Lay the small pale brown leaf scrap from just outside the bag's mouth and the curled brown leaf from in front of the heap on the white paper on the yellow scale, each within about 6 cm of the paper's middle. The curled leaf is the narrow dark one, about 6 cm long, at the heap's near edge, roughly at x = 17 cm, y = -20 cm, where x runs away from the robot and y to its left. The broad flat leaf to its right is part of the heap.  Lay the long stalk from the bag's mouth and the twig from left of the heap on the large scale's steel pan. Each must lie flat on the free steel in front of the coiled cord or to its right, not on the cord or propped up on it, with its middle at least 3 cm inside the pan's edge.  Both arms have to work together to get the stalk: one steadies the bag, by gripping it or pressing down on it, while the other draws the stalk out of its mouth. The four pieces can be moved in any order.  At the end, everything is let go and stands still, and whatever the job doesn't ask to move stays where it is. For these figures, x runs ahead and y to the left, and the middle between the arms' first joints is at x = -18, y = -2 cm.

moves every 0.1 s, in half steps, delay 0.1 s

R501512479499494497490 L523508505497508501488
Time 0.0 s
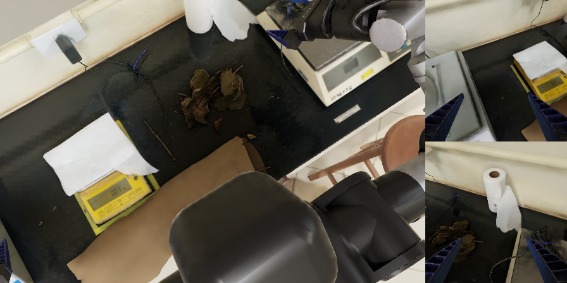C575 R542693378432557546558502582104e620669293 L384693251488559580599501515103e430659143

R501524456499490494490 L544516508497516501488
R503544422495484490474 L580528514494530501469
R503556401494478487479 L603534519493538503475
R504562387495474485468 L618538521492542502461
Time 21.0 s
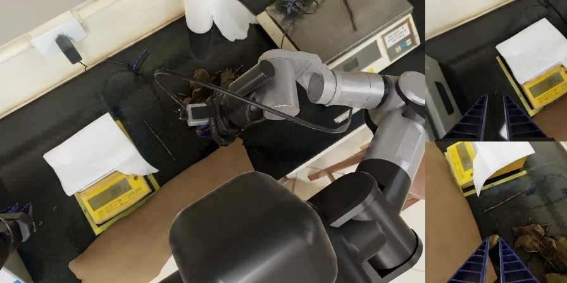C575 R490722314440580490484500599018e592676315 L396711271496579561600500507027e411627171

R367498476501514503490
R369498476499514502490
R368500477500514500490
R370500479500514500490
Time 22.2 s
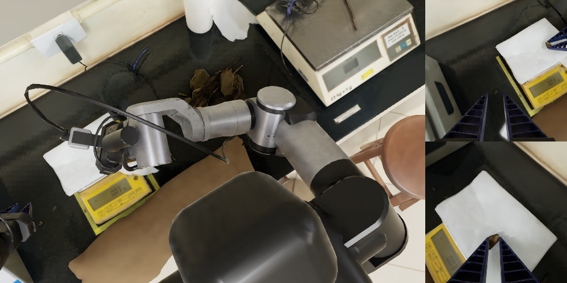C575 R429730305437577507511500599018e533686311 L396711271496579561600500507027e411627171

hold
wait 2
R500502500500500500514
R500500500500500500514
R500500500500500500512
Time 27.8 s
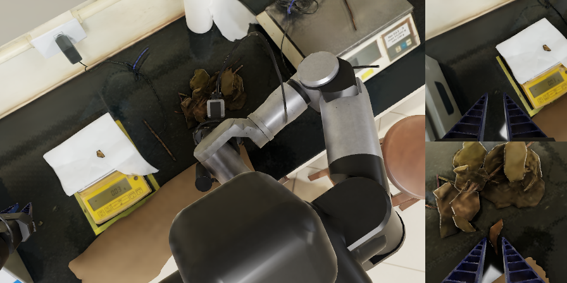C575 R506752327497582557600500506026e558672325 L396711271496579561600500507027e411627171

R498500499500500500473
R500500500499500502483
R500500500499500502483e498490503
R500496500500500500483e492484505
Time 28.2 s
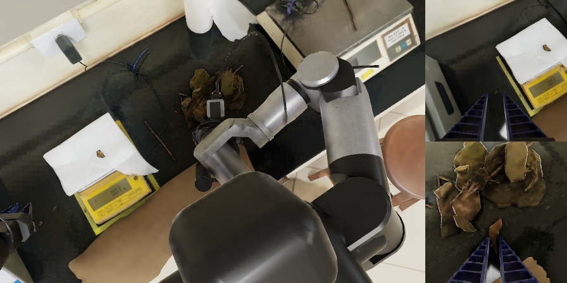C575 R505752327496582557600501506018e558672325 L396711271496579561600500507027e411627171

R501492498
R500472500
R500454500
R495464504e495466509
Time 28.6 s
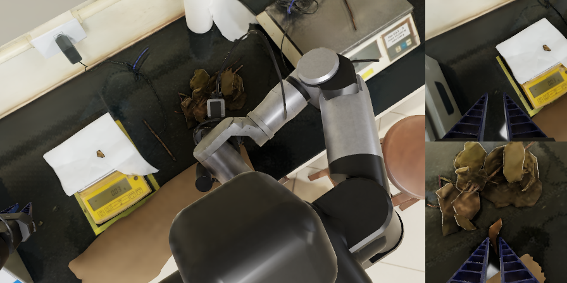C575 R506749327497582557600500506018e557669325 L396711271496579561600500507027e411627171

R496488502e495478504
hold
hold
hold
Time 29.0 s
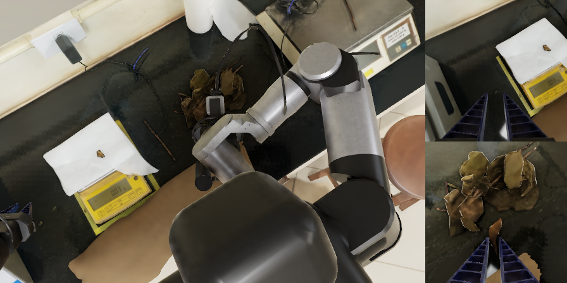C575 R505746327496582557600500506018e556665326 L396711271496579561600500507027e411627171

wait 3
R483480494500490500490
R467460489502480501490
R436430482502464504490
R421412475502452504490e478428505
R398410470503446507490e471428501
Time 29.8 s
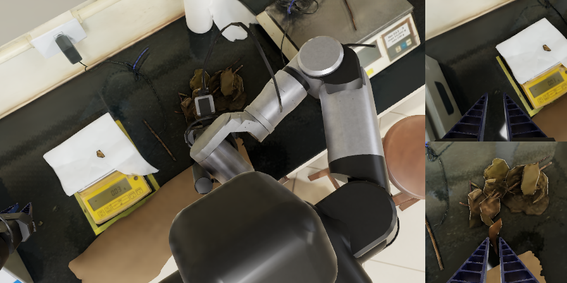C575 R497736324486582556597500525018e554659327 L396711271496579561600500507027e411627171

R391418468504444505490
R379446460502444504490
R372468461502446504490
R371488458502448504490
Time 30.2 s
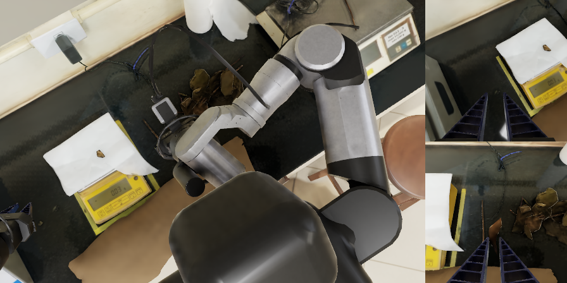C575 R474723316462580546578501563018e547649326 L396711271496579561600500507027e411627171

R370494460502450504490e450526486
R370498460502448504490e448532482
R370498460500450504490
R372500461501452503490
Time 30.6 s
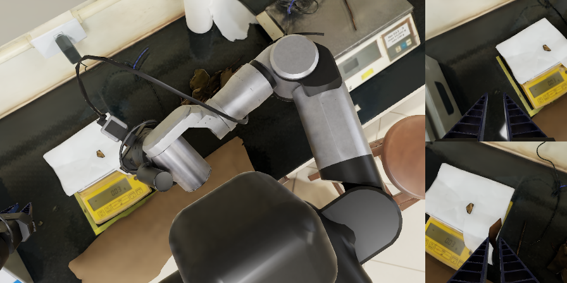C575 R447722307445579528547501588018e536652323 L396711271496579561600500507027e411627171

R372502463502452504490
R401522474502460504490e452534471
R430540487502470501490e466544475
R465544492498484499490
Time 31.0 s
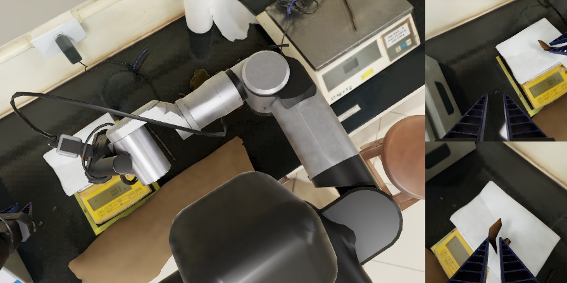C575 R425725299438578510514499599017e526656317 L396711271496579561600500507027e411627171

R484532499
R497520501
R500508500
hold
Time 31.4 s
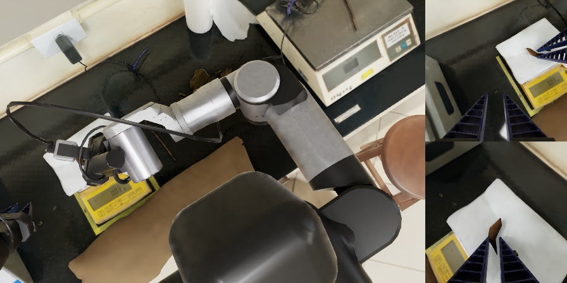C575 R422730298437578506510500599017e524660315 L396711271496579561600500507027e411627171

hold
R497500501500500500514
R497500501500500500514
R498500499500500500512
hold
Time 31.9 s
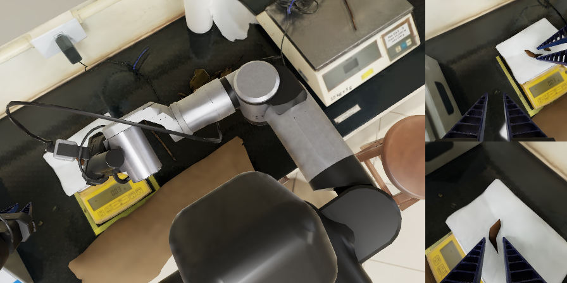C575 R422731299437578506510500599029e524660315 L396711271496579561600500507027e411627171

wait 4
R500498500
R516478508500510500500
R530458516498520499500
R568458535499532497491
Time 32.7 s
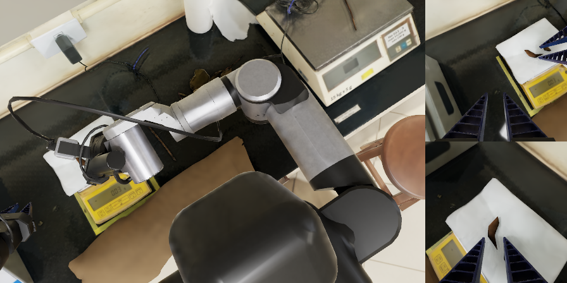C575 R424728300438578509516501599031e525659317 L396711271496579561600500507027e411627171

R601472550499540497491
R620494557500542496494
R624508555499544494500e574520529
R607552547499544494500e554552515
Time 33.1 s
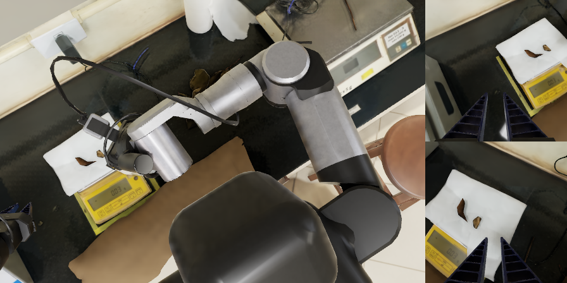C575 R444723311446580527545501589022e536656322 L396711271496579561600500507027e411627171

R587590537498546496500
R570606524496538495500
R552598515496530495500
R530576509498518496500
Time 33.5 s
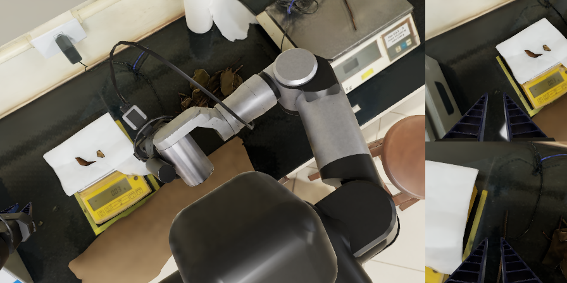C575 R460739319457581540570501571022e543667323 L396711271496579561600500507027e411627171

R514558504
R504528500
R504512500e505516496
Re504512498
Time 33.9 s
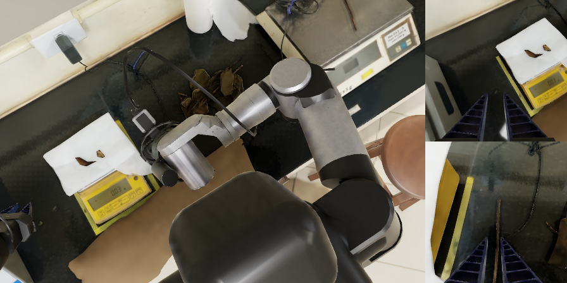C575 R463749320461582542573501568022e543673322 L396711271496579561600500507027e411627171

hold
hold
hold
R506502499
R509504496
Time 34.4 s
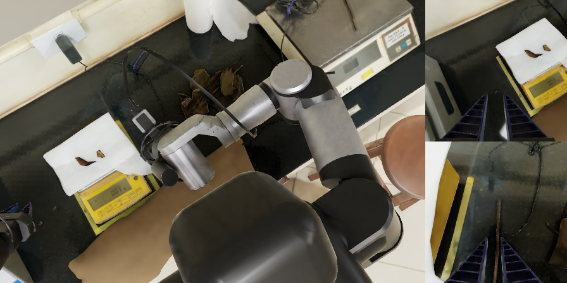C575 R463749320461582542574501568022e544674321 L396711271496579561600500507027e411627171

R513508494
R515508495
R509510496
R504510498
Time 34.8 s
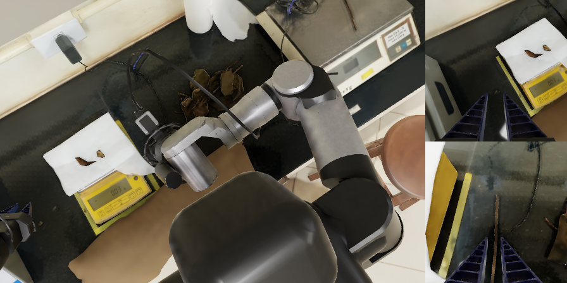C575 R464750319461582542574501568022e545674321 L396711271496579561600500507027e411627171

R503510499
R501510498
R501508498
R501508498
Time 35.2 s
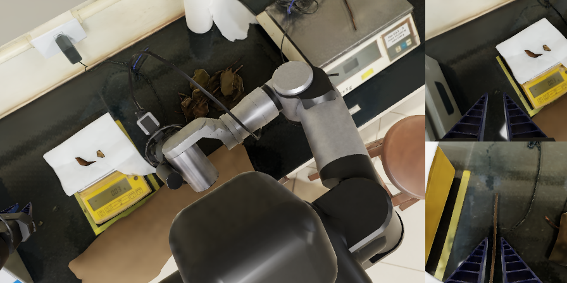C575 R465751319461582542574501568022e545675321 L396711271496579561600500507027e411627171

R500508500
R501510498
R501508498
R502510497
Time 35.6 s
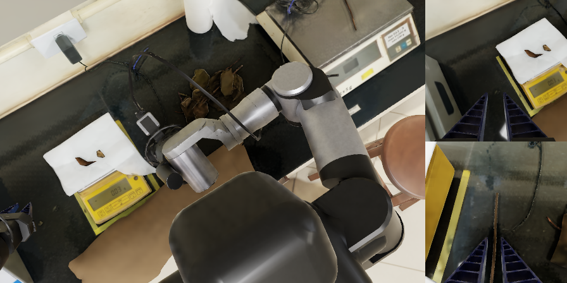C575 R464752319460581542574501568022e545676321 L396711271496579561600500507027e411627171

R500500500
R500500500500500500500
R500498500
hold
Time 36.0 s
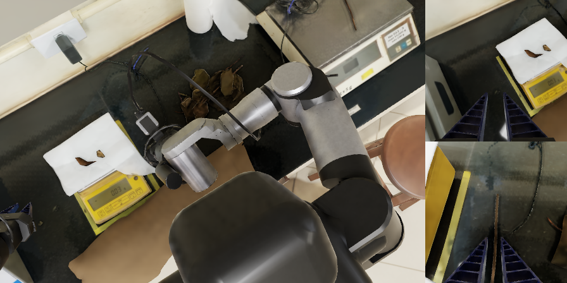C575 R464752319460581542574501568022e545676321 L396711271496579561600500507027e411627171

hold
hold
R501502498500500500478
R501502498500500500478
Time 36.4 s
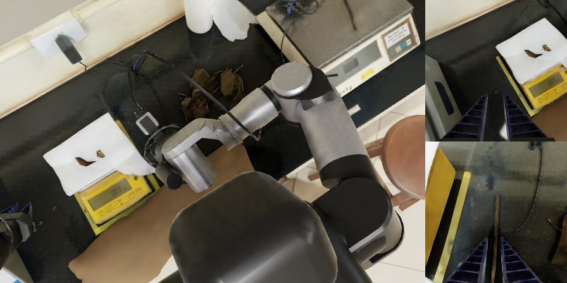C575 R464752319460581542574501568016e545676321 L396711271496579561600500507027e411627171

R502502501500500500490
hold
R500496500
R500492500
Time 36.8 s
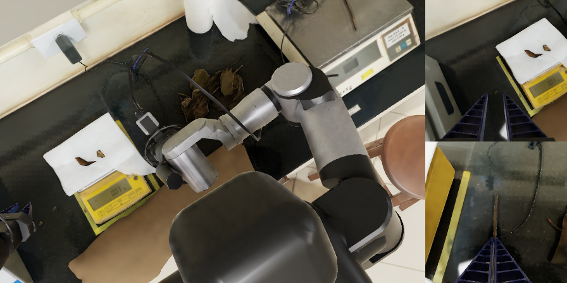C575 R464752319460581542574501568004e545675321 L396711271496579561600500507027e411627171

R500472500
R499452502
R494462501
R496486502
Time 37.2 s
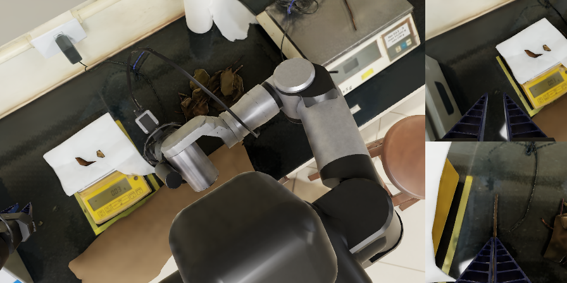C575 R464746319460581542574501568004e545673322 L396711271496579561600500507027e411627171

hold
hold
R512476507500506500496
R524454515500510500496
R535416526500518500496
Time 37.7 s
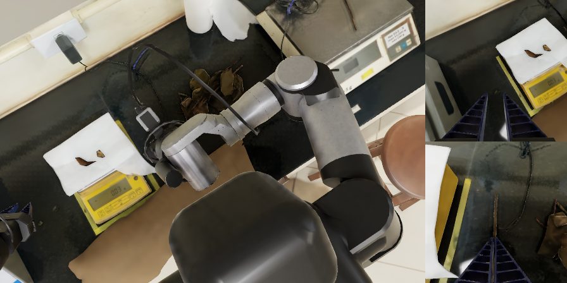C575 R466743320462582543575500566004e546671323 L396711271496579561600500507027e411627171

R549394530500524500496
R559384538502526504496
R569392540501528503496
R587416549501530503496
